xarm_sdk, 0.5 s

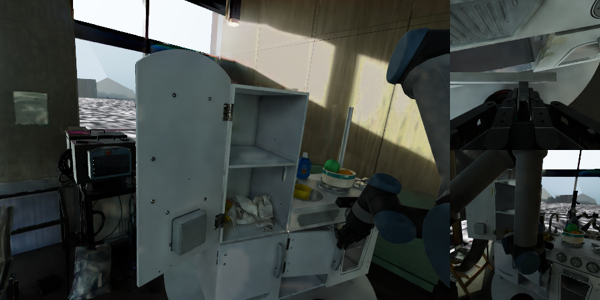R 425 -272 318, 31 -14 -94, -43 -90 0, 12. Camera 143 510 780, 78 -59 -21, -59 -80 8
arm.set_servo_cartesian([425.4, -272.3, 318.0, -179.7, -19.7, -25.5])
arm.set_gripper_position(125)

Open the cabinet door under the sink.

arm.set_servo_cartesian([406.2, -258.1, 319.0, -179.9, -19.0, -32.4])
arm.set_gripper_position(0)
